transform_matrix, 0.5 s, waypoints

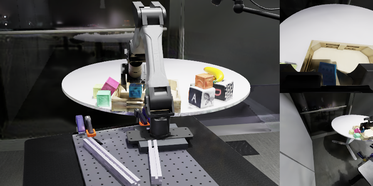R 496 5 37, 74 -8 -66, -11 -99 0, 74. Camera -850 197 493, 93 -15 -33, -16 -99 0
matrix: 0.661 -0.108 0.743 0.496 -0.073 -0.994 -0.080 0.005 0.747 -0.001 -0.665 0.037; gripper: 0.074

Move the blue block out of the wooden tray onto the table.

matrix: 0.661 -0.106 0.743 0.496 -0.068 -0.994 -0.081 0.005 0.748 0.003 -0.664 0.038; gripper: 0.034
